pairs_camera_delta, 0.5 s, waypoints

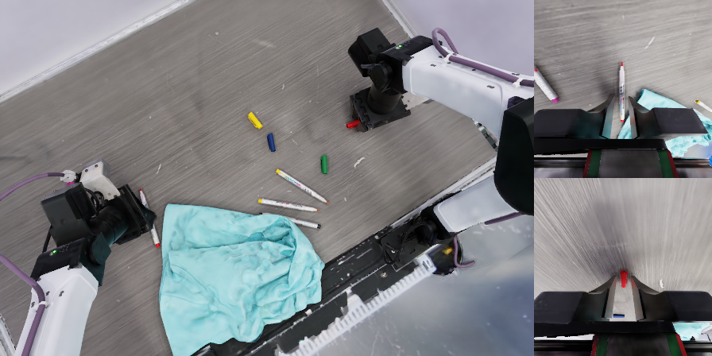R 212 -130 774, 18 13 98, 32 93 -18, 32. L -262 82 725, 6 -30 95, 91 -38 -18, 29. Camera 752, 0 -19 -98

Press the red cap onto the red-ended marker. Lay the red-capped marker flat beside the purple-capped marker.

R: position x=+0 y=+0 z=+1 rotation rx=+0.0 ry=-0.1 rz=-0.6 grip=+1 | L: position x=-2 y=+3 z=+2 rotation rx=-0.7 ry=-0.7 rz=-0.2 grip=+1
